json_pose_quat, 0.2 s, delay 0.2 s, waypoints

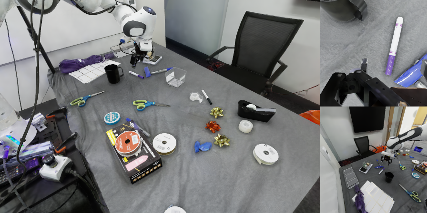R 681 170 103, -14 36 -92, 90 43 3, 81. Camera 256 -730 615, 40 63 -67, 82 -58 -5
{"arm": {"position": [0.681, 0.170, 0.103], "rotation": [0.158, -0.522, -0.830, -0.115], "gripper": 0.081}}

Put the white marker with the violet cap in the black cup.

{"arm": {"position": [0.690, 0.172, 0.089], "rotation": [0.170, -0.582, -0.785, -0.130]}}
